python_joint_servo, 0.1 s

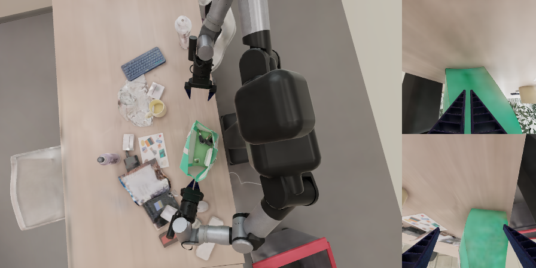R joints -59 -111 99 -133 -127 14 5, 208 -249 141, 19 46 -86, -96 27 -7, 100. L joints -36 48 -27 -64 98 92 19, 312 194 74, -28 -61 -74, 91 -41 0, 10. Camera 253 41 1094, -2 -10 -100, -98 18 0
right.servo_j([-1.027, -1.938, 1.736, -2.319, -2.212, 0.251, 0.094])
right.gripper.move(0.100)
left.servo_j([-0.633, 0.835, -0.470, -1.126, 1.709, 1.601, 0.327])
left.gripper.move(0.010)

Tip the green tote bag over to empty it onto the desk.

right.servo_j([-1.064, -1.772, 1.900, -2.367, -2.008, -0.005, 0.337])
right.gripper.move(0.099)
left.gripper.move(0.009)
